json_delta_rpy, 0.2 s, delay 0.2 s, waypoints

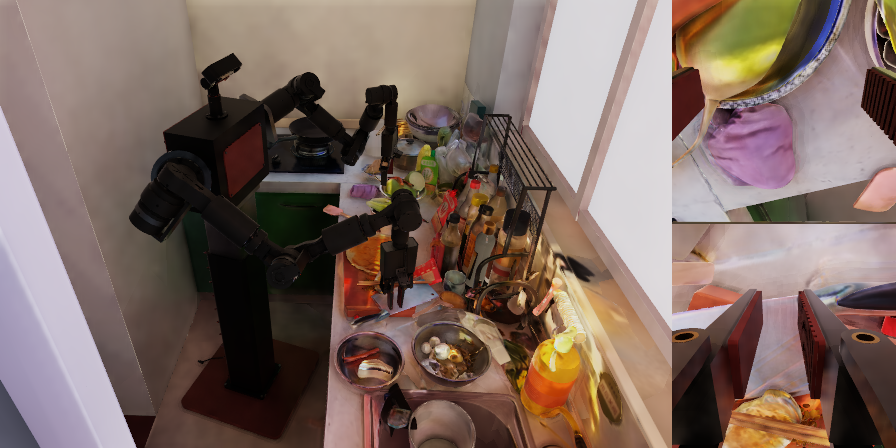R 575 -182 80, 0 4 -100, -80 -60 -3, 22. L 371 468 106, 0 1 -100, 1 -100 -1, 86. Camera 781 -1239 1084, -28 77 -56, 94 35 0

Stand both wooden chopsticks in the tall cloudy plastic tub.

{"right": {"position": {"x": -19.9, "y": 8.2, "z": 18.4}, "rotation": {"roll": 4.8, "pitch": 1.3, "yaw": -16.4}, "grip": 1.00}, "left": {"position": {"x": -0.4, "y": 0.5, "z": 0.0}, "rotation": {"roll": 0.1, "pitch": 0.1, "yaw": 0.0}}}
